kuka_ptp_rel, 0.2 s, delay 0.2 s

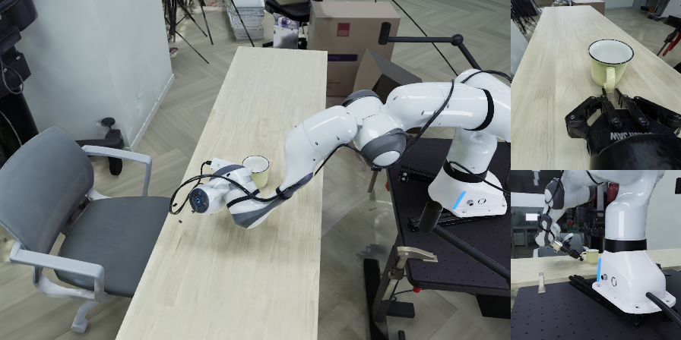R joints 20 82 -15 -47 -28 94 -46, 654 -37 26, -28 -76 -58, -94 33 2, 27. Camera 514 967 1008, 8 -75 -66, -99 -11 0

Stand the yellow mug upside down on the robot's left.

PTP_REL {A1 0.01, A2 -0.20, A3 -0.02, A4 -0.30, A5 0.10, A6 0.26, A7 -0.05}
GRIP(26.9)
